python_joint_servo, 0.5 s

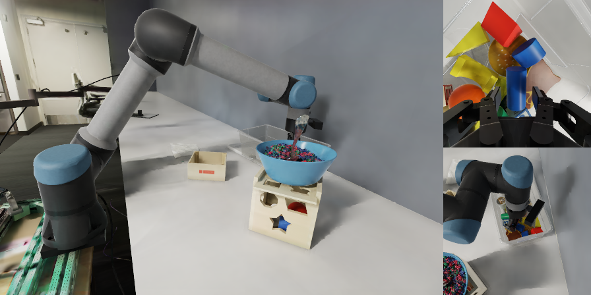R joints -194 -56 75 -108 -91 20, 714 -45 65, -3 -1 -100, -56 -83 2, 43. Camera 124 -618 355, 43 85 -32, 90 -44 5
arm.servo_j([-3.390, -0.971, 1.304, -1.877, -1.582, 0.350])
arm.gripper.move(0.043)

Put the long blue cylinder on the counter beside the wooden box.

arm.servo_j([-3.389, -0.956, 1.327, -1.914, -1.582, 0.351])
arm.gripper.move(0.003)
